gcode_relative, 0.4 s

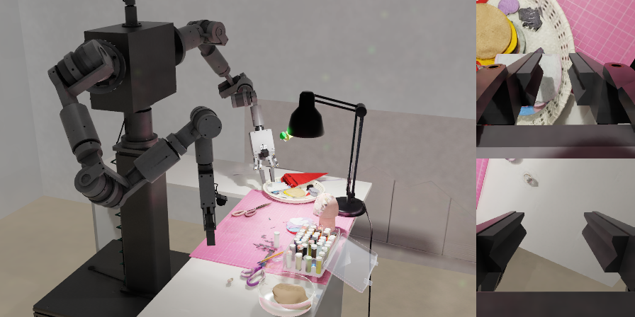R 397 -422 193, 4 3 -100, 42 -91 -1, 54. L 338 337 63, 28 -27 -92, -85 -51 -11, 26. Camera 931 -1680 922, -32 88 -34, 94 34 0

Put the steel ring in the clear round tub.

T1 G91 G1 X1.7 Y49.5 Z-73.6 A0.6 B-1.8 C20.1 S36.8
T2 G91 G1 X32.9 Y-40.9 Z50.8 A-4.8 B-0.4 C12.9 S39.2
